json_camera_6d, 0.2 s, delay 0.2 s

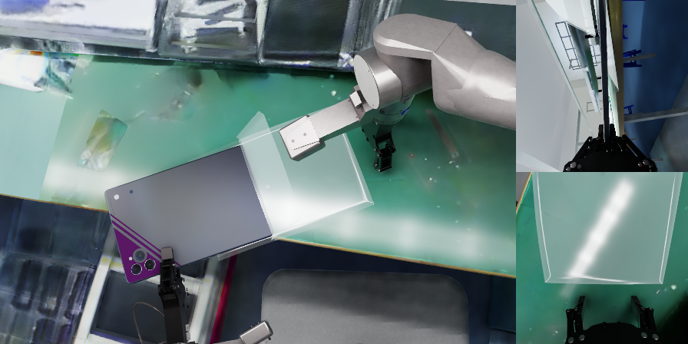R 176 -49 853, 8 27 96, -33 -90 28, 70. L -142 129 859, -15 -95 27, 6 27 96, 7. Camera 850, -18 -23 -96
{"right": {"position": [0.176, -0.049, 0.853], "rotation": [-0.940, 0.341, -0.016, -0.332, -0.900, 0.281], "gripper": 0.070}, "left": {"position": [-0.142, 0.129, 0.859], "rotation": [0.986, -0.166, -0.018, 0.063, 0.266, 0.962], "gripper": 0.007}}

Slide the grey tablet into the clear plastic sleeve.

{"right": {"position": [0.176, -0.049, 0.853], "rotation": [-0.940, 0.342, -0.015, -0.332, -0.900, 0.281], "gripper": 0.070}, "left": {"position": [-0.136, 0.127, 0.856], "rotation": [0.986, -0.166, -0.020, 0.065, 0.271, 0.960], "gripper": 0.000}}
